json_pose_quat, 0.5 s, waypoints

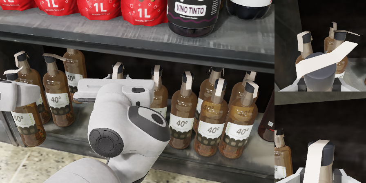R 582 138 223, 96 19 -20, 20 -98 0, 29. L 483 397 233, 85 -3 -52, -4 -100 0, 29. Camera -23 -55 719, 74 17 -65, 22 -97 0
{"right": {"position": [0.582, 0.138, 0.223], "rotation": [0.062, -0.771, -0.077, -0.629], "gripper": 0.029}, "left": {"position": [0.483, 0.397, 0.233], "rotation": [0.009, 0.872, -0.016, 0.488], "gripper": 0.029}}

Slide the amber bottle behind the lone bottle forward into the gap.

{"right": {"position": [0.562, 0.128, 0.224], "rotation": [0.062, -0.771, -0.078, -0.629], "gripper": 0.063}, "left": {"position": [0.485, 0.379, 0.234], "rotation": [0.008, 0.873, -0.016, 0.488], "gripper": 0.000}}
